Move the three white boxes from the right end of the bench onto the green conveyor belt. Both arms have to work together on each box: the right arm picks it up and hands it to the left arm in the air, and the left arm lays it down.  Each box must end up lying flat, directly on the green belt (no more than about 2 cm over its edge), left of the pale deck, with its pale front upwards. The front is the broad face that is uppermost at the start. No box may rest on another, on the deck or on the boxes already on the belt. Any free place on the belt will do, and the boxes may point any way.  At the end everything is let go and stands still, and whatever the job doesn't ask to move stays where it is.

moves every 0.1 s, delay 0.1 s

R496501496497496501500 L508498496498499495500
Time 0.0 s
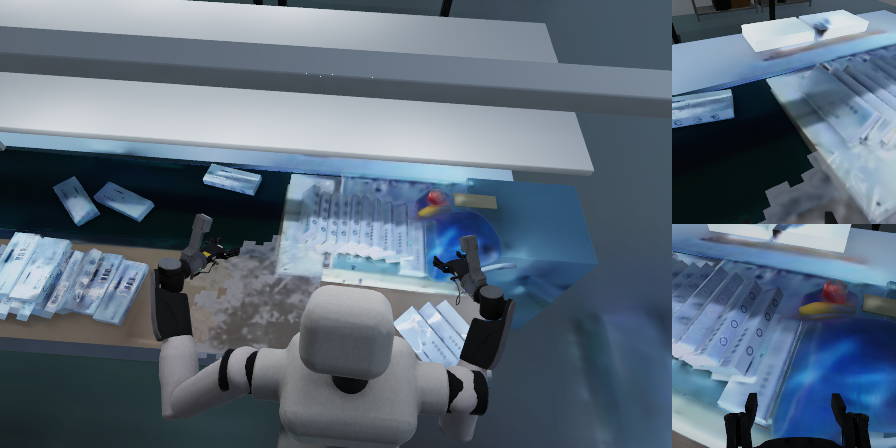C557 R595788413480555581597502523071e585783291 L416793426538560571588499453071e410769300

R493503492494492503500 L515495491496499489500
R492503490492489503500 L522492488495498485500
R491504489491487504500 L523492487495497483500
R490503489490487504500 L525491486495498482500
R491504489490487503500 L524492486495498483500
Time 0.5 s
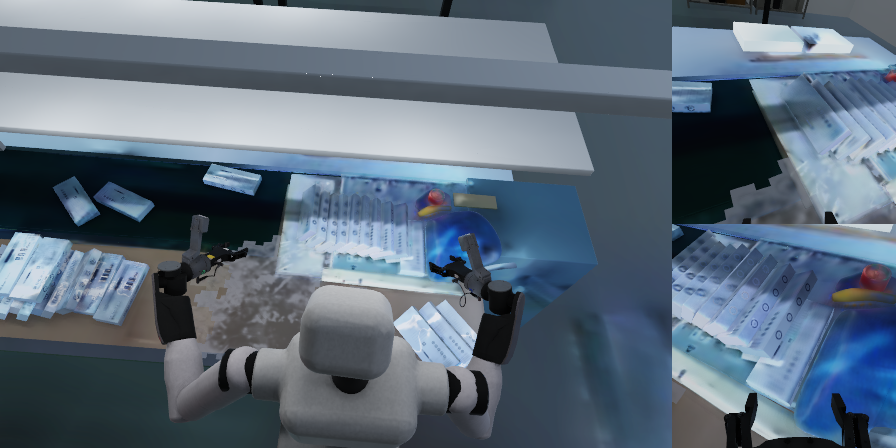C557 R589790407460564566590514540071e596778292 L426790420550555567586472458071e414772299

R491503489490487503500e540477506 L524491487495498483500
R492504488489488503500e540473507 L525491486494498482500
R494506488489489501500 L524491486494498483500
R492505488489489502500 L524491487495497483500
R491503489488489502500e530471516 L524490487495497482500
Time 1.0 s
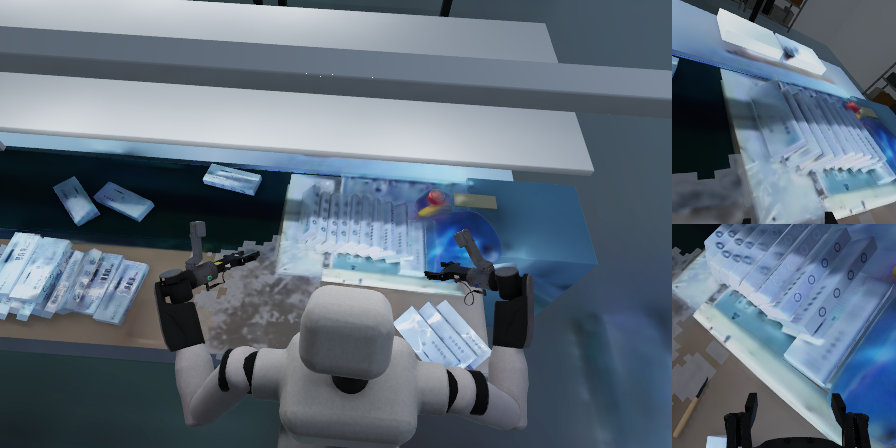C557 R584792402445570545579527554071e612769296 L437787413562547563576446465071e421776297

R492503490487490501500e530467518 L524491487495497482500e496495480
R496504490487491499500 L523495485494498484500
R493503490487491500500 L524498483492499485500
R492502491486492499500 L525495484493499484500e499494480
R492502491486492498500e517464527 L524496484493498484500
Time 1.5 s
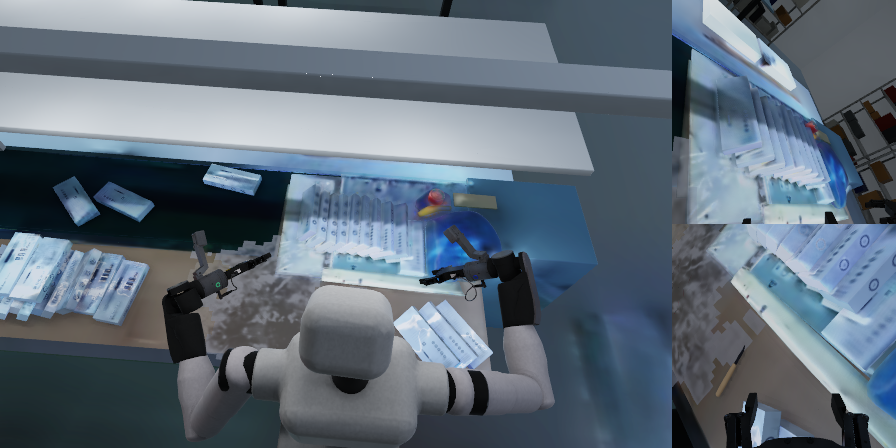C557 R578794395436575517568544559071e623755306 L449781406572531562556421475071e423776289

R494501492486493497500 L524496484493498484500
R497502493485494496500 L525494485494498483500e515501482
R494500492485493497500 L525494485494498483500e512498480
R496500493486493496500 L525495485493498483500
R500498499493496497500 L515498490496499490500
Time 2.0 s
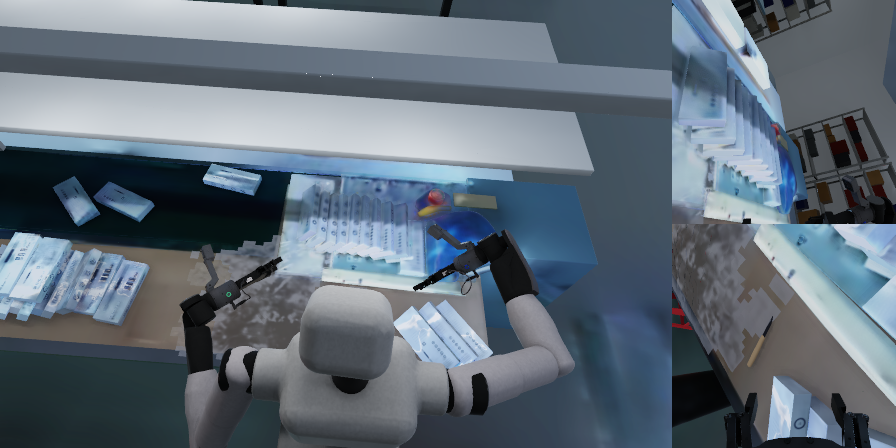C557 R572796388438577484561560552071e628737321 L462777398577514562527404488071e427775280

R500498500494497497500 L513497492497499491500e492489484
R495499496491496498500e494470525 L515495492497499489500e486485482
R496500496491495497500 L517500488495500491500
R501499502496497497500 L510500493497500495500
R499498501497498499500 L508498495498500495500e486488491
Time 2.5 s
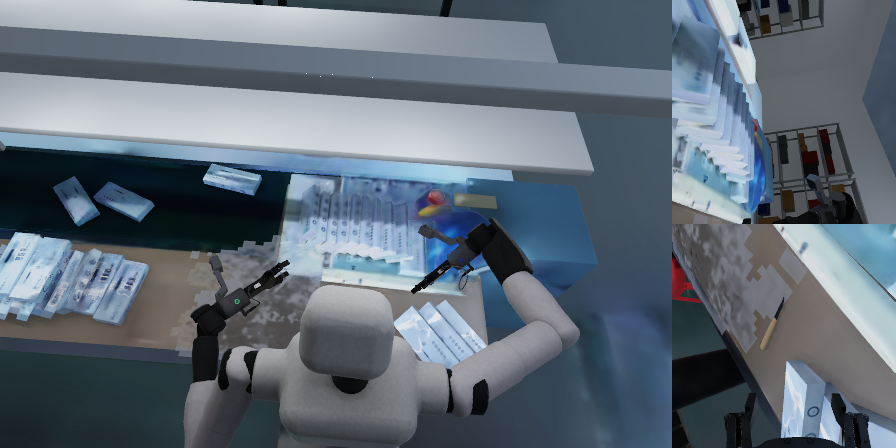C557 R571796387442576470560564548071e626724332 L468775394577506563513401494071e426771273

R497499498496498499500 L508497495498499494500e483485491
R498500498495498499500 L509501493497500496500
R498499499496498499500 L508500494498500496500
R500500499497498498500 L507499496499500496500
R498499499497498499500 L506498496499500495500e491492496
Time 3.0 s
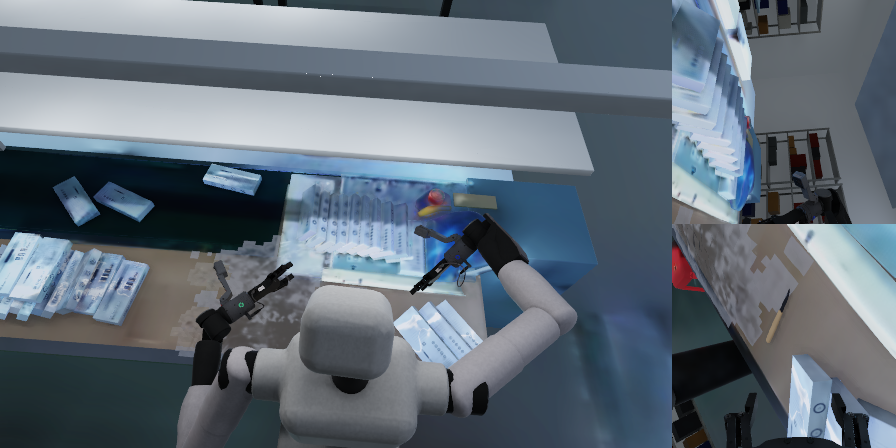C557 R569796385444574463559567545071e623717338 L471774392577502564505400497071e423767270

R499500499497498499500 L506497497499499495500e489490496
R500500500 L506500496498500498500
L504500497
Re497495504
Re497495504
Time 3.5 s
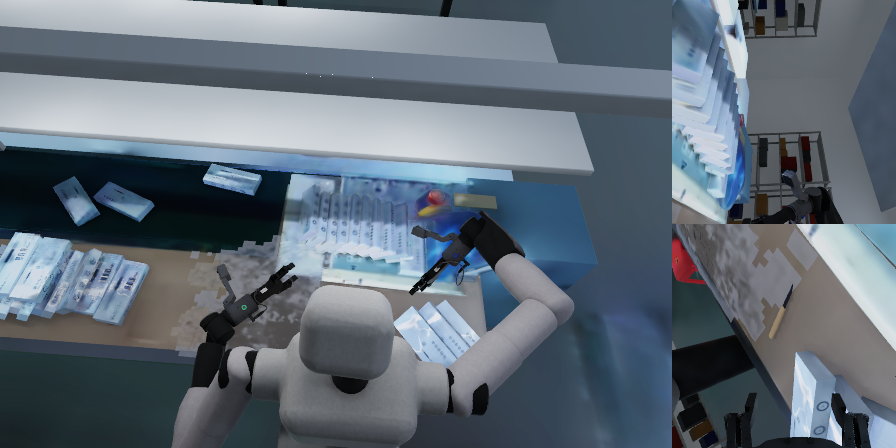C557 R569796385444573460558569544071e621713341 L473773391576500565501400499071e421765268

hold
hold
hold
hold
hold
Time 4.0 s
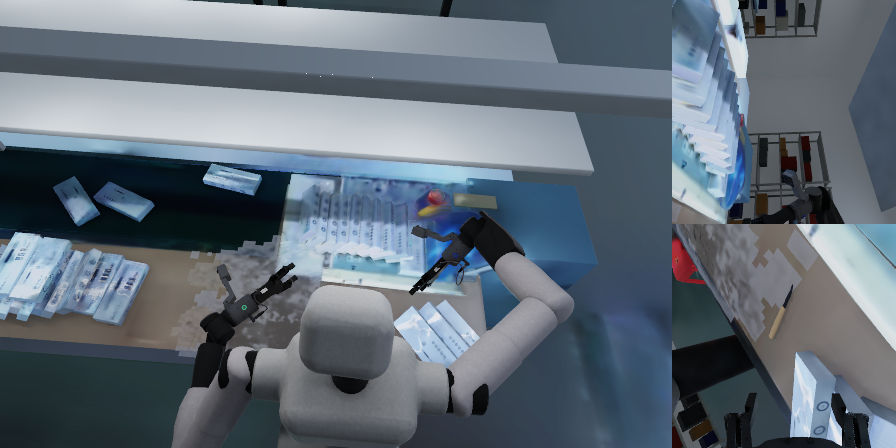C557 R569797385445573460559568544071e620712342 L473773391576500564501400499071e421765268

hold
hold
R500509497498501501500
R500517495498501502500
R501526491497501503500
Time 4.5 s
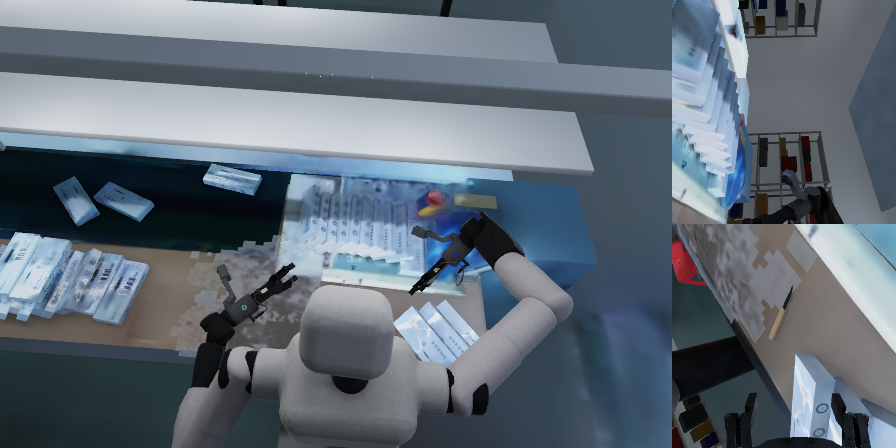C557 R569799384444572460558569543071e620714342 L473774391576500564501400499071e421765268

R500528489497502504500
R500528489496502503500e494510506
R500525490497502503500e493507507
R503520493
R500514492
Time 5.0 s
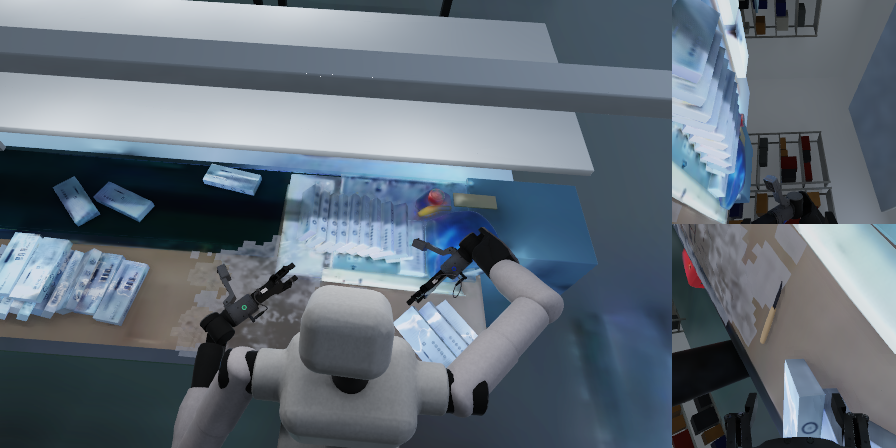C557 R569811381439567459555574539071e618719344 L473774391576500564501400499071e421765268

R495510492
R494507491
R495505493
R496504494
R496504494
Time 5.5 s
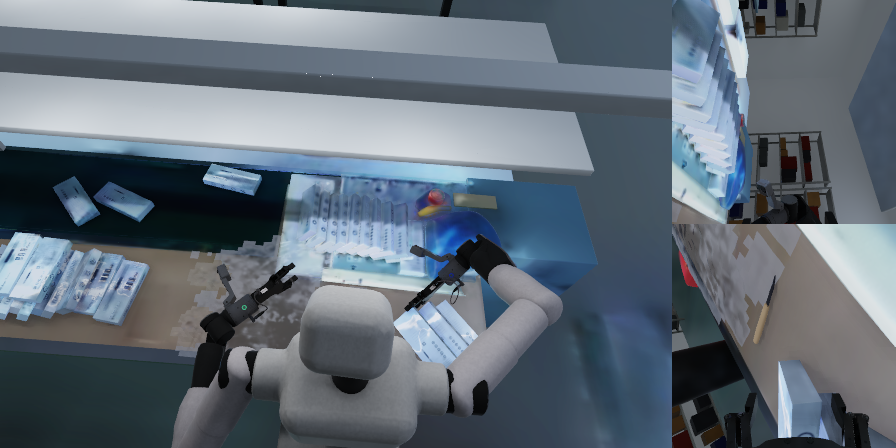C557 R567815377439567459555574539071e619721343 L473774391576500564501400499071e421765268

R497504494
R497504495
R497503496e498500502
R498502497
R500501498
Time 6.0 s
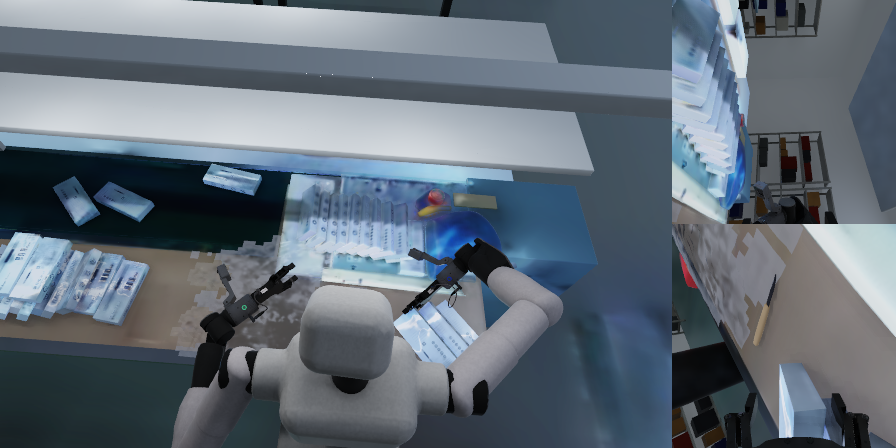C557 R566817376438567459555574538071e619721343 L473774391576500564501400499071e421765268

hold
hold
R500499499499500500460
R500500499499500500460
R500500500499500500460
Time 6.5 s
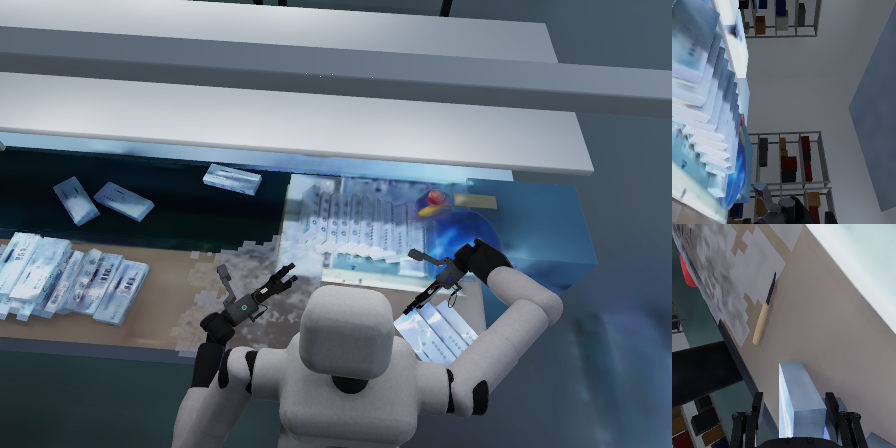C557 R566817375439567458555574538049e619721343 L473774391576500564501400499071e421765268

R500500500500500500460
R500500500500500500471
R500500500500500500471
R500500500500500500471
R499488501
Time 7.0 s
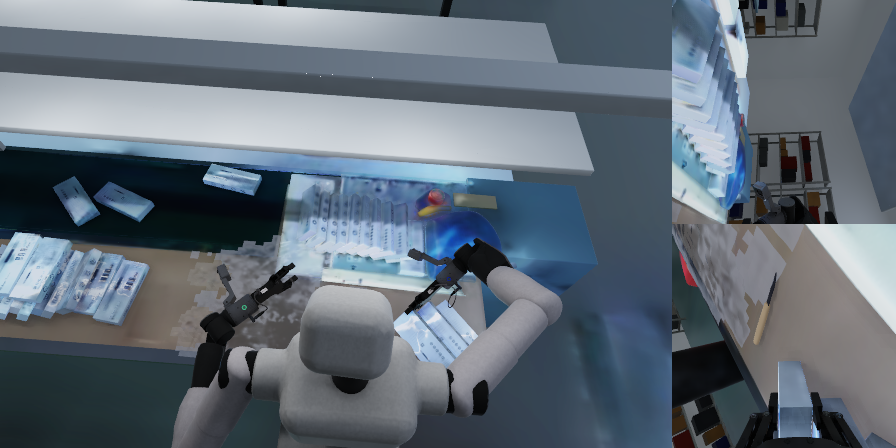C557 R566817376439567458555574538030e619720343 L473774391576500564501400499071e421765268

R499476501500501501490
R498465504501502502490
R497460505501503502490
R493462508501505504490
R491466511501507505490
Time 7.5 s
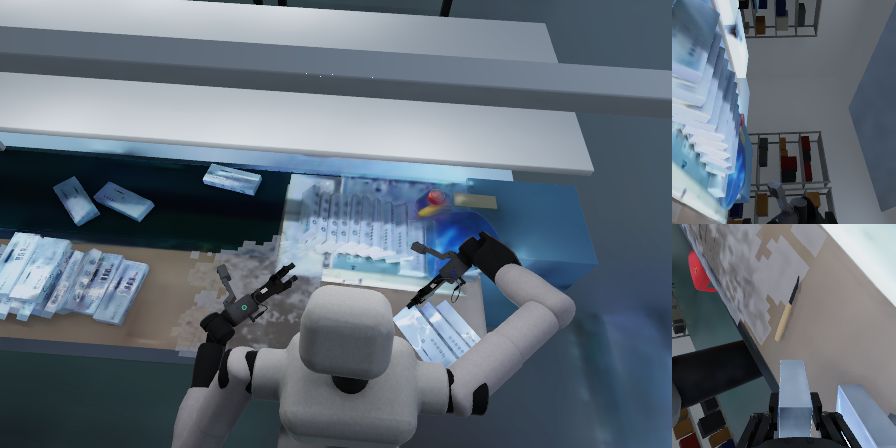C557 R564802377435565461555576535029e623715338 L473774391576500564501400499071e421765268

R489475514501511507490
R486479516502514508490
R485483516501516509490
R484484516501516510490
R485486515501516510490e509501485
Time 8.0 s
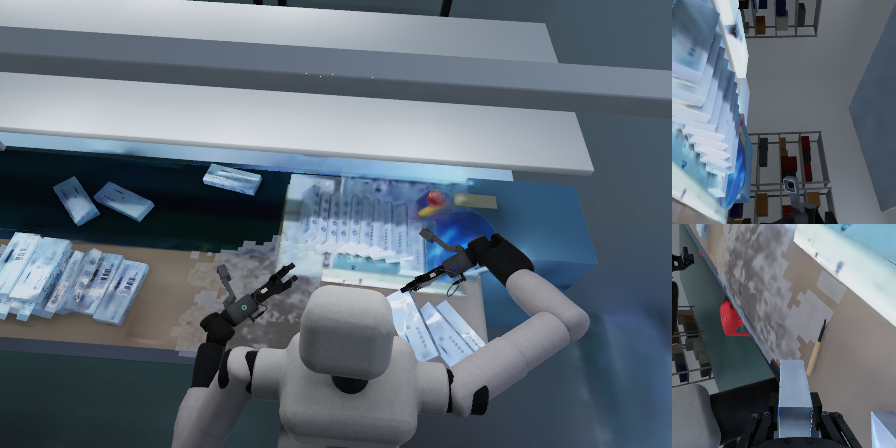C557 R557792385419556481551583524029e628714331 L473774391576500564501400499071e421765268

R485485515501516510490e508500485
R486485515501516509490
R485485516501516509490
R485485515501516510490
R485485515501516510490
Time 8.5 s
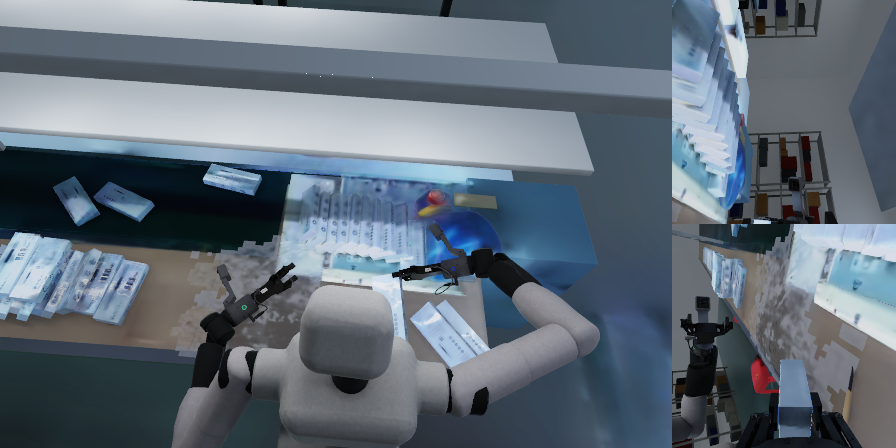C557 R550784394409541508542590512029e631716324 L473774391576500564501400499071e421765268

R485485515501516510490
R484484515501516510490
R484485515501516509490
R484486515501516509490
R484488514501516510490
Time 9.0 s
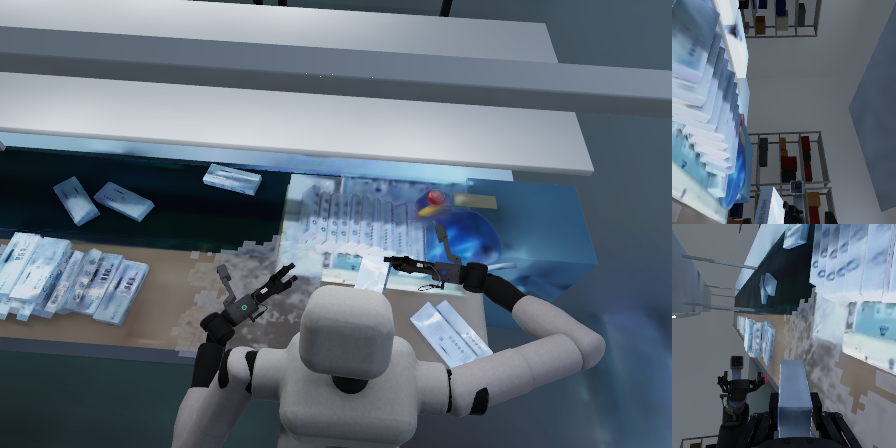C557 R543777404411525537528596503029e633719319 L473774391576500564501400499071e421765268

R484491514501515510490e500515496
R483495513501515510490e499518499
R484496514500516511490
R482499512500515510490
R482499513500516511490
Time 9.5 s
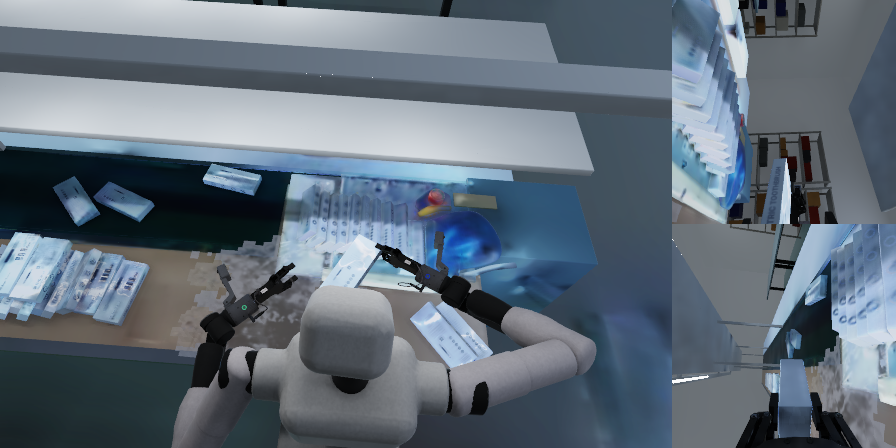C557 R536773413423509563513599501029e632728318 L473774391576500564501400499071e421765268

R480503511500515511490
R479503511500514510490
R474501505499508507490
R472499499499502504490e485529501
R475498499e487526498
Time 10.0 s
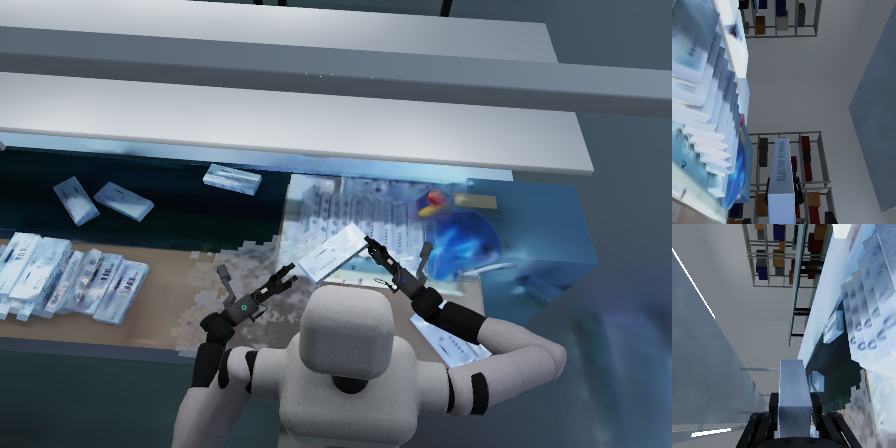C557 R526775418435501576501600500029e626744319 L473774391576500564501400499071e421765268

R487498500
R490499500
R490498501
R488497500e490518494
R490498499e490520491
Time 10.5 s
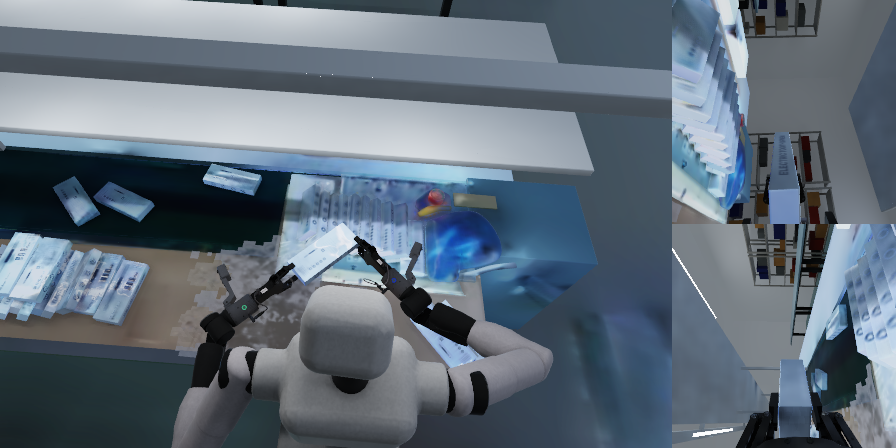C557 R519774418435500576501600500029e622751319 L473774391576500564501400499071e421765268

R493499500
R493499500
R493497500
R493497500e491513494
R494498500e491515492
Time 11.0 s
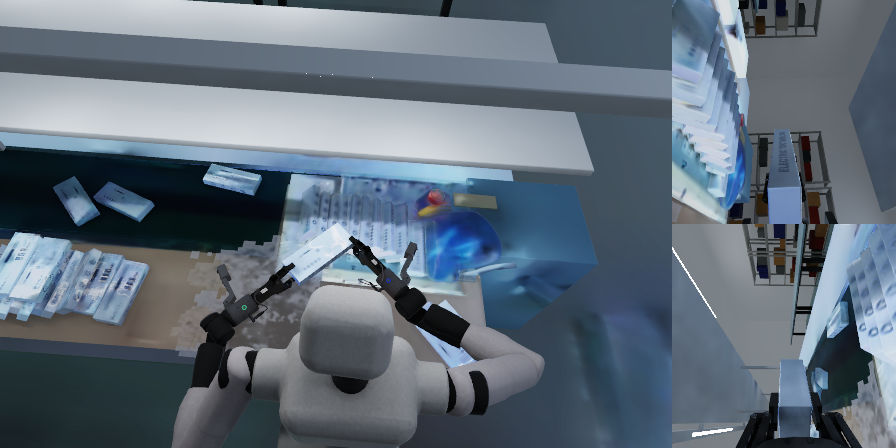C557 R516775418435500576501600500029e619756317 L473774391576500564501400499071e421765268

R497498500
hold
R500498501
R500498501
R500498501
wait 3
L500500501500500500460
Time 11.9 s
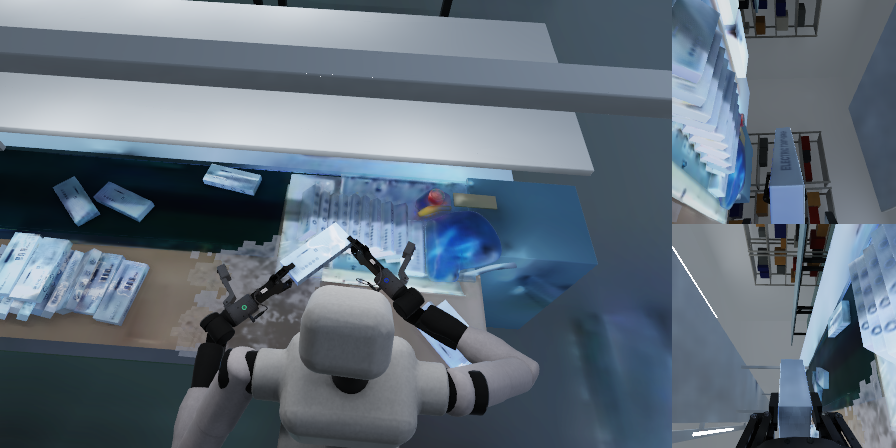C557 R515774418435500576500600500029e617759315 L473774391576500564501400499071e421765268

L501500501500500500460
L501500501500500500460
L500500500500500500460
L500500500500500500471
L500500500500500500471
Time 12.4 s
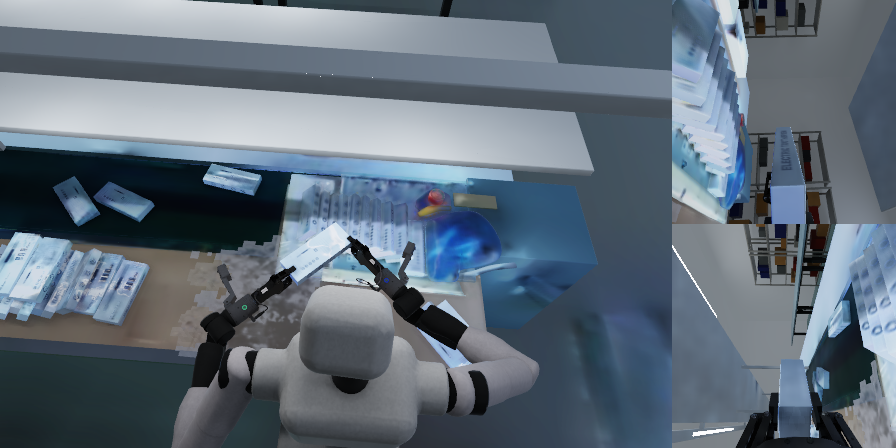C557 R515774418435500576500600500029e617759315 L473774391577500564501400499029e421765269

R500500500500501500532 L500500500500500500471
R500500500500501500532
R499500499500500500528
R500501499500500500509
hold
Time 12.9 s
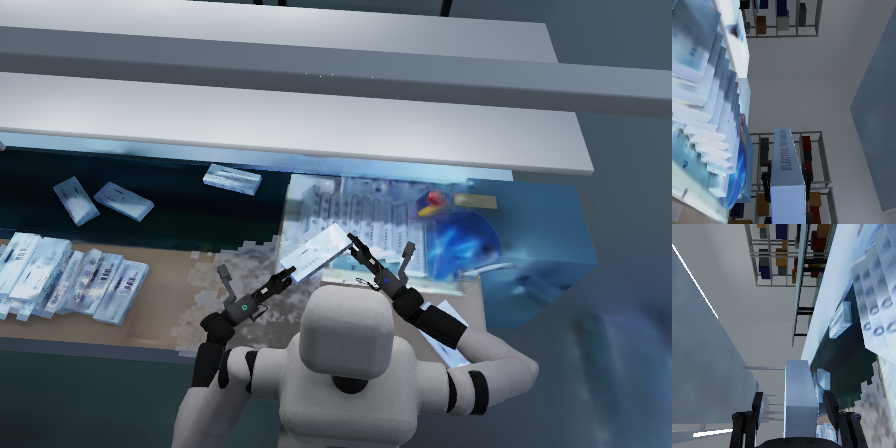C557 R515774418436499577499600501060e617759315 L473774391576500564501400499029e421765269

hold
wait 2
R506500494
R511500487
R517502483500499499500 L496503509499498500490
R520503481499498498500e514490476 L491506518499495500490
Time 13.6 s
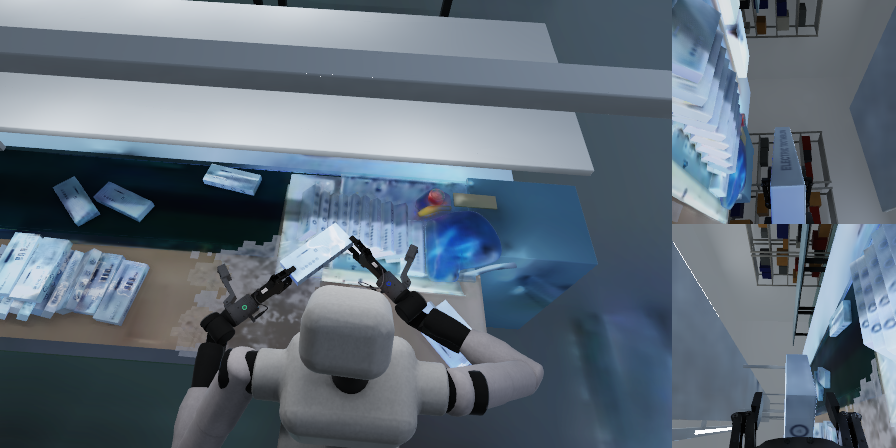C557 R518774413435499576500600501060e621756311 L473774392576500565501400499029e421766270

R524505484499495495500e516485477 L488510526498493501490
R526508487499492493500 L487512529498492501490
R528509491500490491500 L487511530498491501490
R529509493500489490500 L487512530498491501490
R530508495500489490500 L487512530498492501490
